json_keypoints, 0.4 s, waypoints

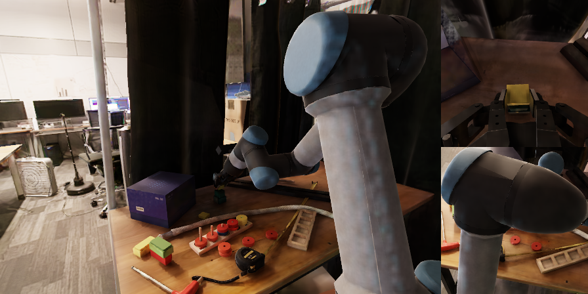R 675 -44 82, 63 5 -77, 1 -100 -6, 29. Camera -8 447 444, 79 -57 -24, -59 -81 -3
{"arm": {"points": [598.6, -49.6, 174.2, 674.6, -19.3, 83.0, 675.0, -68.7, 80.3]}}

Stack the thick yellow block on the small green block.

{"arm": {"points": [598.6, -48.9, 167.0, 674.2, -11.0, 75.8, 674.6, -76.5, 72.5]}}
